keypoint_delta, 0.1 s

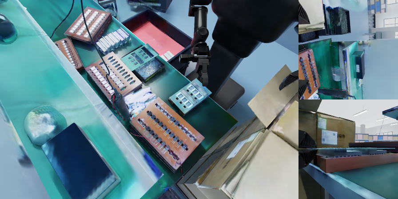R 285 723 461, -3 1 -100, 0 100 1, 1. L 380 401 186, -88 27 -40, -42 1 91, 94. Camera 757, -1 89 46, 100 1 0

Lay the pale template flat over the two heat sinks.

R499503500501504499500495499
